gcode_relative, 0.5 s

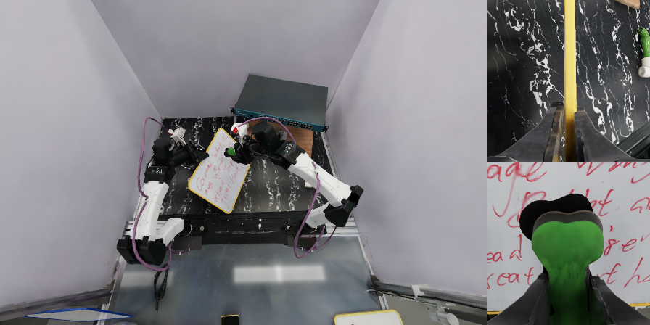R 239 37 328, 31 81 -49, 92 -39 -7, 24. L 278 181 280, 70 -61 -38, -24 -69 68, 6. Camera -157 6 965, 49 0 -87, -1 -100 -1

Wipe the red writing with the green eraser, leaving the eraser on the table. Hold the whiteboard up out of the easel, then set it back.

T1 G91 G1 X7.3 Y9.9 Z22.3 A2.6 B-1.6 C2.2 S0.0
T2 G91 G1 X-0.4 Y-1.7 Z0.5 A0.2 B0.1 C-0.5 S0.0
